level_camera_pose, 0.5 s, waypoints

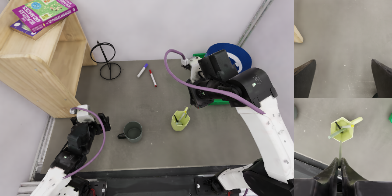R 166 512 274, -24 86 46, 89 0 46, 4. L -242 690 273, -1 39 92, 98 -16 8, 86. Camera 834, -1 87 49, 100 1 0
R541628319476586546589500546004 L440673318499539592598484508086

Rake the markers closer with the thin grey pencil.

R534637334474583549589501546000 L440672318
